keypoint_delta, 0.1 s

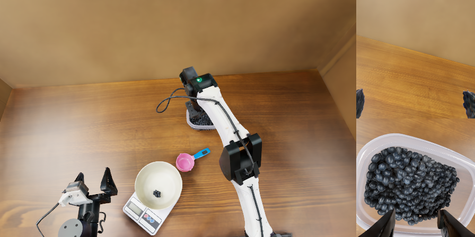R 93 750 429, 19 96 20, 92 -25 31, 36. L -274 670 156, -10 8 99, 96 -25 11, 88. Camera 865, -1 88 47, 100 1 0

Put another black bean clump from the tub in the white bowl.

R496514502506502494512495501 L500500500500500500500500500
